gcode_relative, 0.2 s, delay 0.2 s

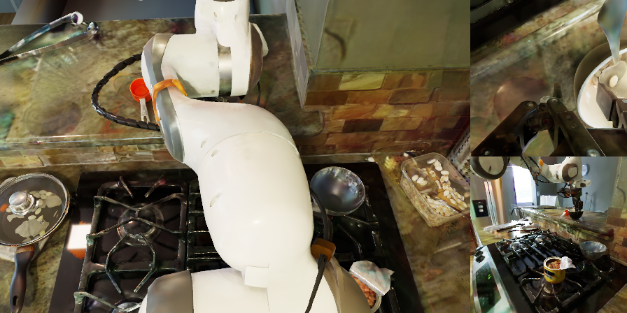R 805 24 235, 29 7 -95, 41 89 20, 42. Camera 150 -3 873, 61 -1 -79, -3 -100 -1

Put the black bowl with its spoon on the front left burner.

G91 G1 X-0.3 Y-0.1 Z0.4
